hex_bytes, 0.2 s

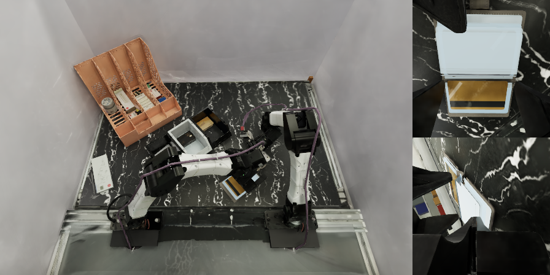R 178 940 412, -70 53 -48, 41 85 34, 0. L 136 927 345, 33 91 24, 61 -1 -79, 92. Camera 962, -2 86 51, 100 2 0

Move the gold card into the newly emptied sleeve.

800800800800800800FFF7FA7FD806800800800000
